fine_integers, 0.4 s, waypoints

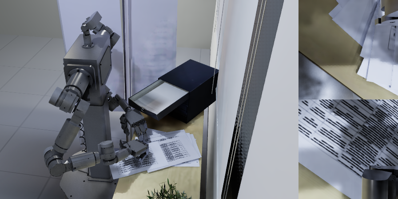R 260 -231 46, -25 5 -97, -86 -47 20, 97, tips -60 -42 149, -89 -150 147, -70 -178 144, -6 -90 64. L 245 -14 26, -10 -5 -99, 88 -47 -7, 95, tips -60 62 142, -80 167 130, -60 196 128, -11 105 32. Camera 491 -1561 1374, -8 82 -56, 99 10 0
25951,-23137,4650,25854,-15708,-3718,9696,-5964,-4231,14868,-8921,-14980,14720,-7034,-17770,14387,-561,-9018,6430,24526,-1427,2595,-26771,-16211,1830,9467,-5982,6235,14158,-7990,16690,13038,-5970,19587,12793,-1104,10471,3233

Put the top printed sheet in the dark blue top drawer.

25195,-23682,6131,25978,-15780,-3403,9622,-5949,-4229,14864,-8913,-14966,14717,-6719,-17274,14407,-566,-9005,6383,24532,-1411,2583,-26778,-16211,1844,9563,-5979,6248,14154,-7991,16692,13038,-5970,19587,12793,-1106,10472,3229
